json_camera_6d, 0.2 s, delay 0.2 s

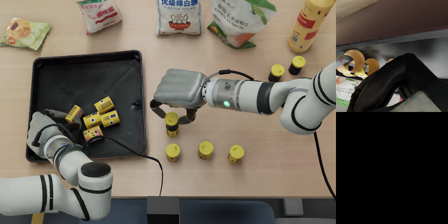R 10 13 849, -17 70 69, -94 -33 11, 29, tips -19 95 120, -35 120 144, -32 75 86, -48 77 74, -62 75 62. L -232 15 912, 43 -36 83, -89 -34 31, 26, tips 2 95 119, 20 121 143, 21 76 82, 37 80 72, 54 79 61. Camera 867, -3 -39 -92
{"right": {"position": [0.010, 0.013, 0.849], "rotation": [-0.304, 0.627, -0.717, -0.937, -0.333, 0.106], "gripper": 0.029, "thumb": [-0.019, 0.095, 0.120], "index": [-0.035, 0.120, 0.144], "middle": [-0.032, 0.075, 0.086], "ring": [-0.048, 0.077, 0.074], "little": [-0.062, 0.075, 0.062]}, "left": {"position": [-0.232, 0.015, 0.912], "rotation": [-0.164, 0.869, 0.467, -0.888, -0.336, 0.314], "gripper": 0.026, "thumb": [0.002, 0.095, 0.119], "index": [0.020, 0.121, 0.143], "middle": [0.021, 0.076, 0.082], "ring": [0.037, 0.080, 0.072], "little": [0.054, 0.079, 0.061]}}

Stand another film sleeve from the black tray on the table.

{"right": {"position": [0.010, 0.018, 0.859], "rotation": [-0.304, 0.625, -0.719, -0.937, -0.334, 0.106], "gripper": 0.022, "thumb": [-0.019, 0.095, 0.120], "index": [-0.035, 0.120, 0.144], "middle": [-0.032, 0.075, 0.086], "ring": [-0.048, 0.077, 0.074], "little": [-0.062, 0.075, 0.062]}, "left": {"position": [-0.231, 0.010, 0.898], "rotation": [-0.163, 0.873, 0.459, -0.886, -0.335, 0.321], "gripper": 0.025, "thumb": [0.002, 0.095, 0.119], "index": [0.020, 0.121, 0.143], "middle": [0.021, 0.076, 0.082], "ring": [0.037, 0.080, 0.072], "little": [0.054, 0.079, 0.061]}}
